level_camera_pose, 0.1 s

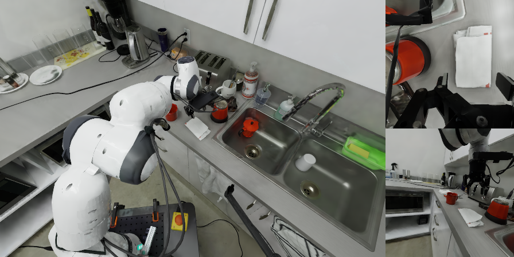R 32 724 631, 18 98 2, -81 16 -57, 73. Camera 862, 0 81 59, 100 0 0
R508681408518598502419516443073

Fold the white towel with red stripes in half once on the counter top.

R508681408518598502419516443072
